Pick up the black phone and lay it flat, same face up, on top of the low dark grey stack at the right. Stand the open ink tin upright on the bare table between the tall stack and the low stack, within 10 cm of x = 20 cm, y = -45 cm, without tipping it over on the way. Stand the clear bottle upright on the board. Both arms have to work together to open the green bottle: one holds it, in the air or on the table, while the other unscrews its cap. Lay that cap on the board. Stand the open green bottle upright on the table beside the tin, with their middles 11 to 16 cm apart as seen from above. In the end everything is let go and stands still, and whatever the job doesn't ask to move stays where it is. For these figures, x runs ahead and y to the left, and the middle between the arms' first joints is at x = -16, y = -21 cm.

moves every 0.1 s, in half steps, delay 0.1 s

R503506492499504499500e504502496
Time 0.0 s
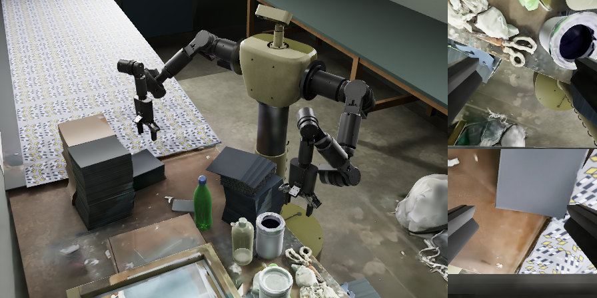C534 R413792698502600498425503566079e423755747 L566779559499600503424497565079e609746567

R512520465497512497500e516512482
R521540434496526493500e531520463
R534562410496536490500e549528450
R546576396499542490500e562530441
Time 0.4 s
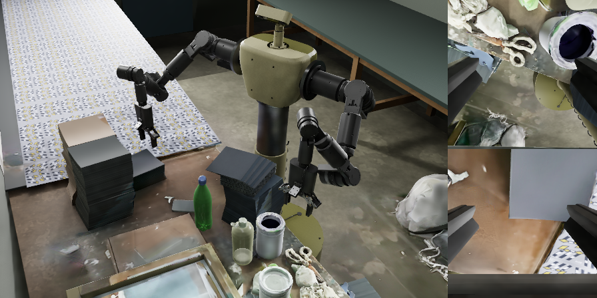C534 R416798688505600496436506577079e428757741 L566779559499600503424497565079e609746567

R562592387500548492500e578530431
R576600387503548494500e588528430
R593604391507544496500e598520427
R602600401507540499500e602512431
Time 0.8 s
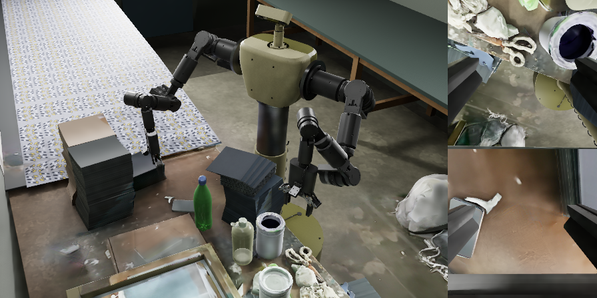C534 R429819665508600496469506595079e444763727 L566779559499600503424497565079e609746567

R610590413507534505500e603506438
R611578426505526506500e597498446
R605560437504520507500e588490455
R590544448501514507500e575488464
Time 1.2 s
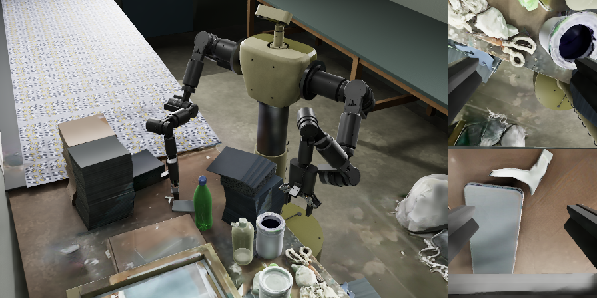C534 R451837648504600500494500600079e464764715 L566779559499600503424497565079e609746567

R568528465500508506500e554490476
R544514477500506503500e532492487
R519506488e513496494
R507500496
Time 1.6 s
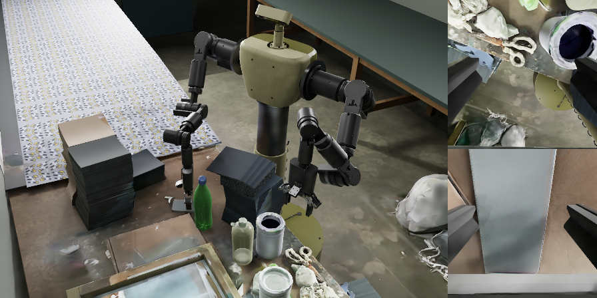C534 R463843642500600501500499600079e474762710 L566779559499600503424497565079e609746567

R500498497
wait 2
R503500497
hold
R509506495499502499500e506500500
R519514488500508500500e513496494
R520516487500508500500e513492491
